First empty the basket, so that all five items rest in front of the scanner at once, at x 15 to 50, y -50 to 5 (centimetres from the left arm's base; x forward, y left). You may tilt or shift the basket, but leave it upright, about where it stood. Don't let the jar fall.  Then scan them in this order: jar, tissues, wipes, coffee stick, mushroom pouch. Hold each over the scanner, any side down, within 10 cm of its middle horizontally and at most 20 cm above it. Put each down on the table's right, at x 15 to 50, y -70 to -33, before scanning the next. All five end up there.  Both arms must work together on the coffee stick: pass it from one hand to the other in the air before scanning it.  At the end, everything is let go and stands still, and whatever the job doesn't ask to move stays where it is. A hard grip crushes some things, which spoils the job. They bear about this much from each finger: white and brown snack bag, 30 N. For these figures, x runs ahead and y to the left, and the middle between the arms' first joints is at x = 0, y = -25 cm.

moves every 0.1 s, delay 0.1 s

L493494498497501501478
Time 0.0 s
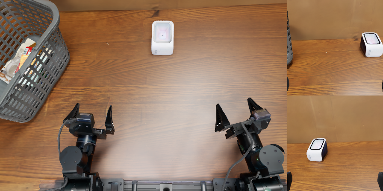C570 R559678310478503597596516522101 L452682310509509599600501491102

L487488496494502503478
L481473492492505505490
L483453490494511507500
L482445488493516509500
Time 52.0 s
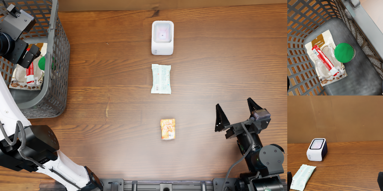C570 R559678310478503597596516522101 L401655349498585553581533451101

L488508507504516501500
L485518509502516499500
L487514507502513499500
L493515507502512497500
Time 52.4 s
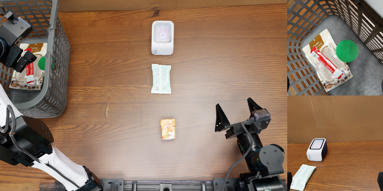C570 R559678310478503597596516522101 L396663350506586550575530441101

L498514508502512496500
L498521508500511495500
L497516507501509496500
L497513506501508496500
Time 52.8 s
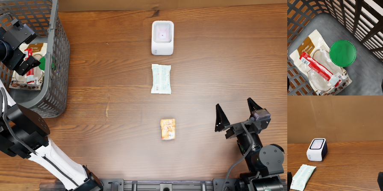C570 R559678310478503597596516522101 L396674352516588545570522432101

L497507505502508497500
L497508506502507497500
L496506506503506497500
L496499505504505498500
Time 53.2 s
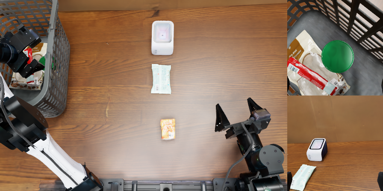C570 R559678310478503597596516522101 L396683353523589539567515427101

L495495504504504499500
L495493505504504499500
L495494505504504499500
L495495505504503499500
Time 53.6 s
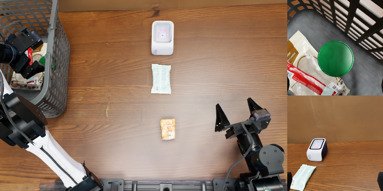C570 R559678310478503597596516522101 L396687354526589537565512425101

L495495504504503499500
L495494504504503499500
L495493504505503499500
L495490504505502499500
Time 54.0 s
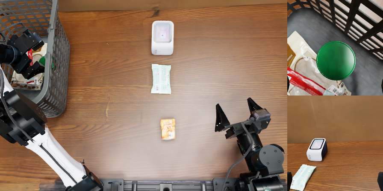C570 R559678310478503597596516522101 L396690355528589535564511423101

L495488503505502499500
L495487503505501500500
L495486503506501500500
L495486502505501500500
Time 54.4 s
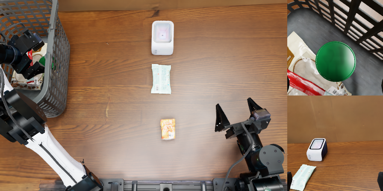C570 R559678310478503597596516522101 L396690355529589535563510423101

L496487501505501500500
L496488503505501500500
L498492501503501500500
L500493502
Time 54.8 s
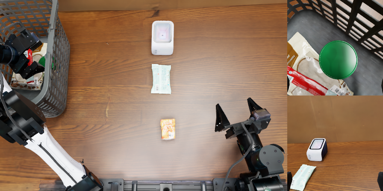C570 R559678310478503597596516522101 L395688355529588537563512423101

L500497501
hold
hold
hold
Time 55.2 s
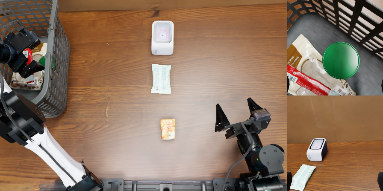C570 R559678310478503597596516522101 L395687356529587539562514423101

hold
L501510501497499499500
L503519502493499497500
L505534503490499495500
L506545505488499495500
L505540503489499496500
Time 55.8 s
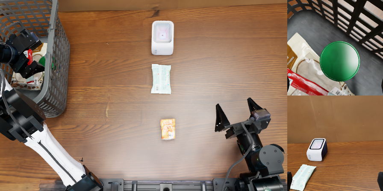C570 R559678310478503597596516522101 L395692356532588535563508422101

L507534504493499498500
L508527505496499500500
L510527503496499500500
L511525499495499499500
